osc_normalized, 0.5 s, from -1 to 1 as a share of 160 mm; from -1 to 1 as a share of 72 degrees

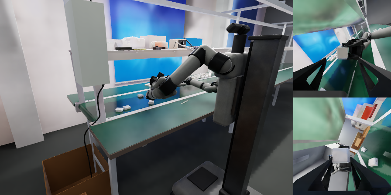R 529 9 166, 19 92 33, 37 24 -90, 47. L 508 76 175, 42 -89 16, -78 -45 -44, 89. Camera -412 920 442, 76 -57 -31, -60 -80 0

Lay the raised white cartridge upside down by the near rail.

[-0.001, 0.003, -0.001, 0.003, 0.000, -0.003, 0.95, -0.006, -0.001, 0.004, 0.000, 0.000, 0.000, -1.00]
